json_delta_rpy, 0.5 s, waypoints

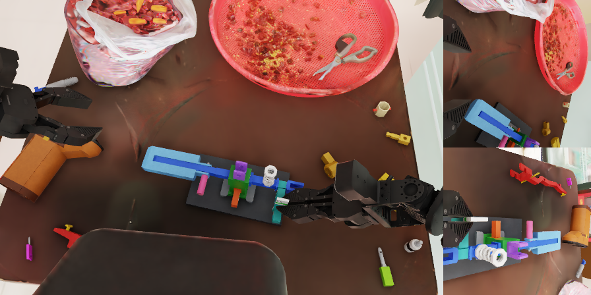R 310 -152 106, 9 71 -70, 99 -12 0, 5. L 440 250 178, 37 -64 -67, -87 -50 0, 68. Camera 73 -45 819, 45 4 -89, 9 -100 0

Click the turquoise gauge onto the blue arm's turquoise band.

{"right": {"position": {"x": 4.8, "y": -1.4, "z": 2.8}, "rotation": {"roll": 0.1, "pitch": -0.4, "yaw": -0.1}, "grip": 0.00}, "left": {"position": {"x": 0.0, "y": 0.0, "z": 0.1}}}
